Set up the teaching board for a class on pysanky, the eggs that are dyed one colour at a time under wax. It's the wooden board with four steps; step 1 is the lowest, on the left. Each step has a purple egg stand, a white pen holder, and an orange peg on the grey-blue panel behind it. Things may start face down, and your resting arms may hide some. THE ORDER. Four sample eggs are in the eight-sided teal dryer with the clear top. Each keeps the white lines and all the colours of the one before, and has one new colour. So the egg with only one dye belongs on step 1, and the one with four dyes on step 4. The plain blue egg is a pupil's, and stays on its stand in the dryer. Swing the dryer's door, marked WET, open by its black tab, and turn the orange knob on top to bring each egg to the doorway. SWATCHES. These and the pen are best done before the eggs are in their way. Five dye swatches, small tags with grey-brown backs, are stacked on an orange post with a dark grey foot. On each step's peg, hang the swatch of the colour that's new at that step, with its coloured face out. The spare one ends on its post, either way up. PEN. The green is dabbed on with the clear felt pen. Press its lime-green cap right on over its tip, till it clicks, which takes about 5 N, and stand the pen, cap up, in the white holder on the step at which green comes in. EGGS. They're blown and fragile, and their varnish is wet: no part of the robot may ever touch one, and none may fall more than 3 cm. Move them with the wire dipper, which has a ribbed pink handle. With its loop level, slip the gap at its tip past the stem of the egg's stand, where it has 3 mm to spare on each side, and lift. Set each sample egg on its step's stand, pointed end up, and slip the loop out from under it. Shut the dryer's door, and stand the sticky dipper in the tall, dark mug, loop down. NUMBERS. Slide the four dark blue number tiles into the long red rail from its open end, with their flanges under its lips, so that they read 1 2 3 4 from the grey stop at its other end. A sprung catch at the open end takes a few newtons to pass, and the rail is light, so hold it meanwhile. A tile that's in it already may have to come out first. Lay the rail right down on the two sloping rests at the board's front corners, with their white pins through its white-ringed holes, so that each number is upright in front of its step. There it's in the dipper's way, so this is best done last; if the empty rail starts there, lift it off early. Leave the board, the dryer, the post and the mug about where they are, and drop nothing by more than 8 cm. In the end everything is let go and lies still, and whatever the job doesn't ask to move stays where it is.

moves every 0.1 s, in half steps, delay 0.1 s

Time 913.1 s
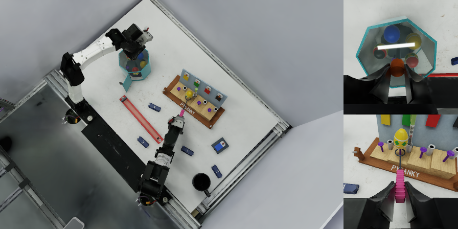C577 R514855327538521590593496462017 L452840409524595521565501424028

R498508492 L498504498
R498508492 L498504498
R498508494 L498504498
R498508494 L498504498
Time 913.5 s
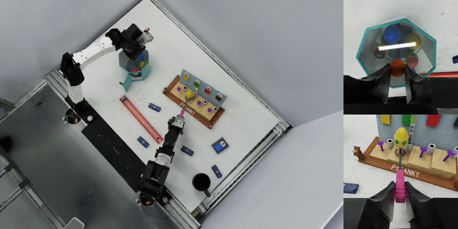C577 R514856327538521590593496462017 L452840408525595520562500422028

R496508494 L498504498
R496508494 L498504498500500498518
R498508494 L498504498500500498518
R498508494 L498504498500498498516
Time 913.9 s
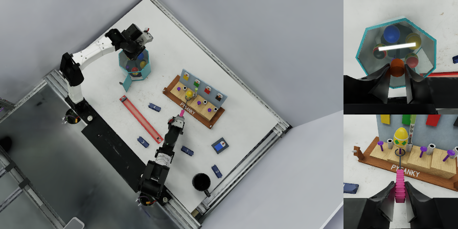C577 R514856327538521590593496462017 L452841408525595520562500422036

R496508494 L506492504
R498508494 L508486506504498494500
R498506494 L508486506504498494500
R498504498 L506486504504498494500
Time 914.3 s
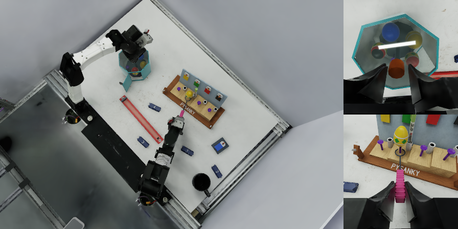C577 R514856326538522590593496462017 L451842408524595519562500422045

L506488504
L504488502
L500492500
hold
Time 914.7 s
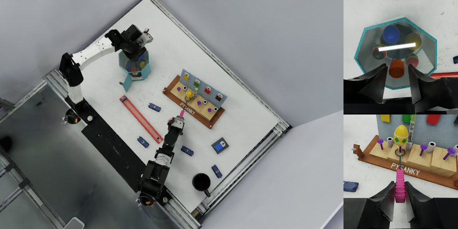C577 R514856326538522590593496462017 L452841408526594521562500422045

hold
hold
hold
hold
R500500498
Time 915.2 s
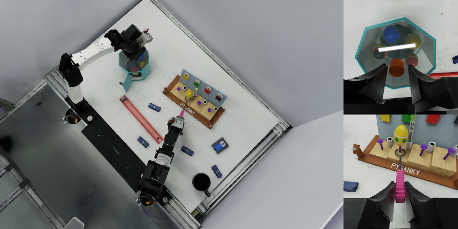C577 R514857326538522590593496462017 L452840408527594521562500422045

hold
R498500496
R498500494
R497500490
R497498488
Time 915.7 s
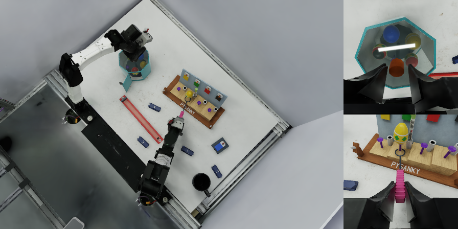C577 R514857325537523590593496462017 L452840408527594521563500422045

R493496484
R493496480
R489496471
R490494467
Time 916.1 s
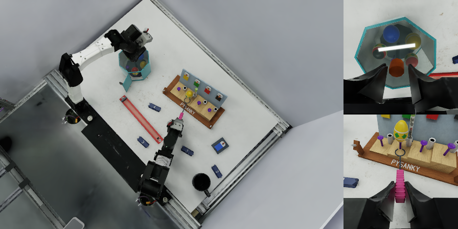C577 R513858323538522590593496462017 L452840408526594521563500422045

R486494461
R484492459
R484492457
R484492457
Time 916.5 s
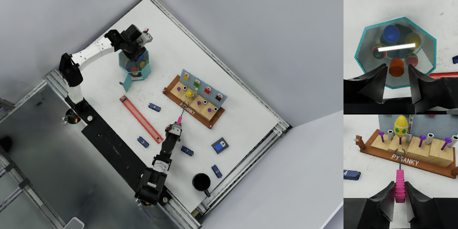C577 R510857317538521590593496462017 L452841408526594521563500422045

R486494461
R488498465
R489502473
R493508480494500504490
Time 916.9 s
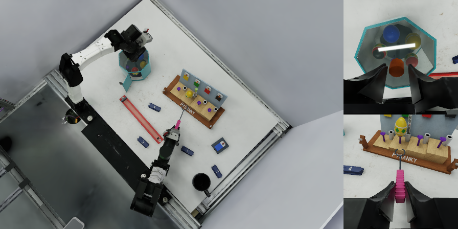C577 R508855312538519591593496462017 L452841408526594521563500422045

R495512486494500504490
R497512490494500504490
R490508497496498504490
R484504503496496502490
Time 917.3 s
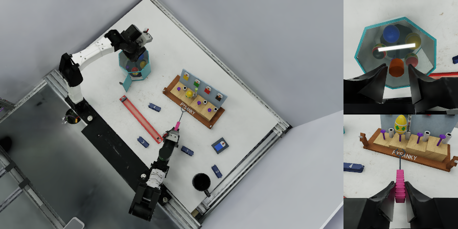C577 R508855310538520590593495462017 L452841408526594521563500422045

R465496516498490502490
R449488527498484502490
R430478540498478502490
R427468548500478502490
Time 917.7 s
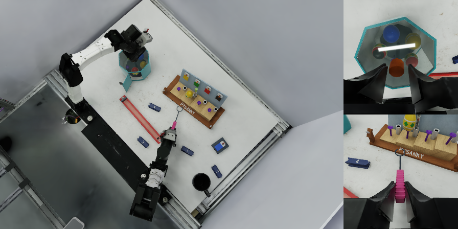C577 R502857311531523592595495469017 L452841408526594521563500422045

R435460549502482502490
R437462549502482502490
R435466549500482504490
R427466552500480504490
